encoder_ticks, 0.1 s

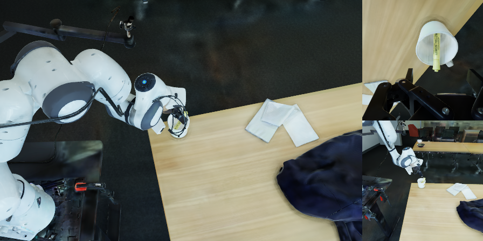R joints 33 37 1 -124 -25 183 19, 500 390 165, 29 23 -93, -62 78 0, 90. Camera 489 -354 1356, 2 51 -86, 100 -4 0
2426,2472,2056,636,1767,4134,2260,90

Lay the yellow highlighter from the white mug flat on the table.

2444,2515,2039,678,1769,4163,2263,90
